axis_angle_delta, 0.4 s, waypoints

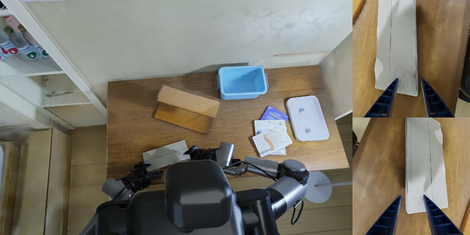R 258 -47 34, 17 54 -82, 91 22 34, 40. L 215 144 36, 41 -42 -81, -91 -22 -35, 39. Camera 61 15 1290, 32 -2 -95, -9 -100 -1

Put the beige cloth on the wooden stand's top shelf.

right position: 0.0 0.3 0.2; rotation: 0.98 0.13 -0.12 0.5; gripper: 4.0
left position: -0.1 -0.2 0.1; rotation: -0.84 0.54 0.11 0.4; gripper: 4.0
